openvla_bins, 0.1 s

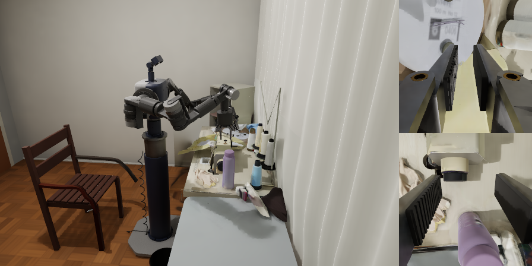R 160 28 1594, 9 78 62, 99 -3 -10, 49. L 331 -43 2289, 29 89 -36, 29 -44 -85, 15. Camera 849, 0 -94 -34

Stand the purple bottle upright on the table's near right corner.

129 137 107 131 137 134 174 128 128 128 128 128 128 54
